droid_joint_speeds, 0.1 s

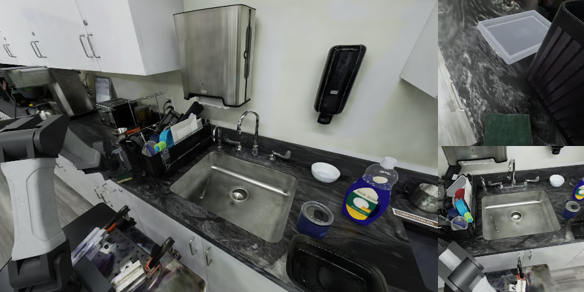R joints 45 123 62 25 -5 -15, 358 357 184, 51 62 -59, 84 -53 16, 74. Camera 73 -404 721, 72 46 -52, 52 -85 -3

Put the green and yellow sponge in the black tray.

[0.00, 0.00, 0.03, -0.02, 0.00, -0.01, 0.00]
